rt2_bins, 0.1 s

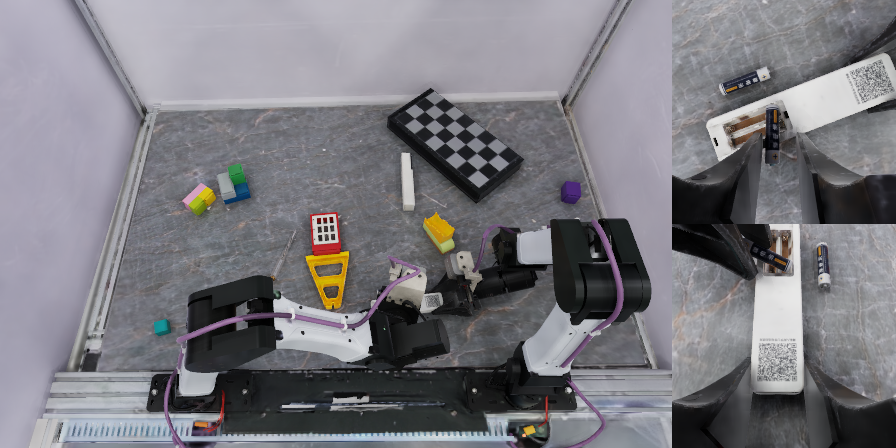R 180 -162 18, -10 93 -36, 99 10 0, 36. L 153 -81 39, 77 -19 -60, -25 -97 -1, 24. Camera -164 13 955, 49 3 -87, 0 -100 -3

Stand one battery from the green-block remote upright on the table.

0 128 128 128 128 128 128 227 128 127 130 127 128 128 193
